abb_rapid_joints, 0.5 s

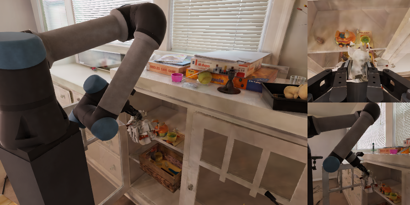R joints -203 -13 141 -262 -86 -4, 437 -22 -143, 66 -21 -72, -30 -95 0, 29. Camera -224 -439 271, 82 40 -41, 44 -90 0
MoveAbsJ [-202.8,-12.6,141.4,-262.4,-86.4,-3.6], vmax, fine, tool0;
g_MoveTo 28.5;

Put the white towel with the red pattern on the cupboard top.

MoveAbsJ [-200.5,-52.0,153.9,-232.5,-87.3,-3.3], vmax, fine, tool0;
g_MoveTo 0.0;
